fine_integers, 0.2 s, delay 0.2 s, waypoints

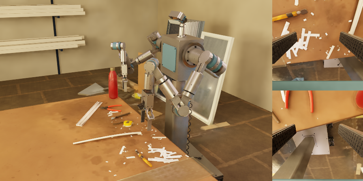R 333 -269 113, 2 14 -99, -18 -97 -14, 93. L 421 393 134, 4 -3 -100, -1 -100 3, 92. Camera 947 1676 859, -32 -88 -34, -94 34 0
33250,-26941,11331,-29868,2734,-98,9254,42067,39295,13396,31087,-185,561,9217

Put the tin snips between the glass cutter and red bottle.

43693,-23339,7886,-29823,4686,-29,9254,42070,39300,13397,31088,-183,562,9217
